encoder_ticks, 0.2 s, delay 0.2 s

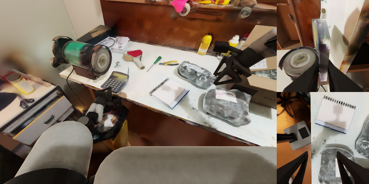R joints -56 98 -44 -132 45 38 -54, 418 -251 233, 18 38 -91, 91 -42 0, 61. L joints 26 40 6 -125 -61 -5 -3, 533 231 54, 96 -24 -11, -10 3 -99, 18. Torso joints 702. Base. Camera 63 60 517, 70 0 -72, 0 -100 0
1410,3161,1547,543,2555,2481,1433,61,2348,2502,2112,621,1350,1992,2013,18,702,0,0,2048

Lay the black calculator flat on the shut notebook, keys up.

1410,3161,1547,543,2555,2481,1433,62,2357,2502,2097,578,1338,2005,2001,0,702,0,0,2048
